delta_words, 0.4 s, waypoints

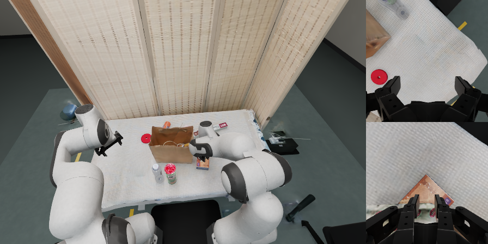R 147 1049 500, 8 98 -18, -80 -5 -59, 26. L -395 792 435, 0 100 0, -68 0 -73, 85. Camera 1165, -1 79 62, 100 1 0

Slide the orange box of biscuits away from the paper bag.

R right 6 away 6 tipaway 1 cw 2 tipright 3 open 1 L right 1 close 1
